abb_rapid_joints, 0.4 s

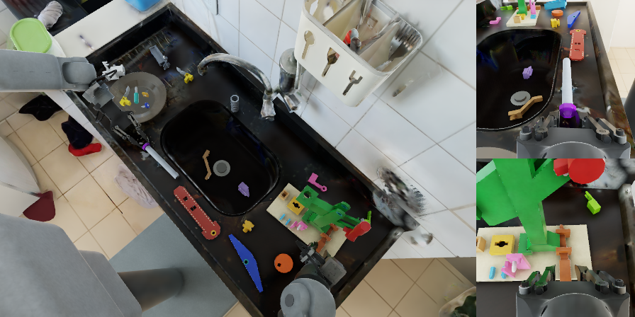R joints 39 20 -102 114 116 -15 37, 492 -291 223, 52 6 -86, 10 -100 -1, 33. L joints -6 -9 82 -79 -46 -36 55, 316 335 183, 6 -82 -58, -100 -6 -1, 27. Camera 293 -157 1080, 23 25 -94, 73 -68 0
T_ROB_R: MoveAbsJ [39.4,20.4,-102.4,114.5,116.3,-15.5,37.1], vmax, fine, tool0;
T_ROB_R: g_MoveTo 33.0;
T_ROB_L: MoveAbsJ [-5.6,-9.3,81.9,-79.4,-46.3,-35.6,55.1], vmax, fine, tool0;
T_ROB_L: g_MoveTo 26.7;

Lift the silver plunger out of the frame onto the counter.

T_ROB_R: g_MoveTo 33.8;
T_ROB_L: MoveAbsJ [-5.1,-10.1,82.2,-78.6,-46.3,-36.1,54.5], vmax, fine, tool0;
T_ROB_L: g_MoveTo 0.4;
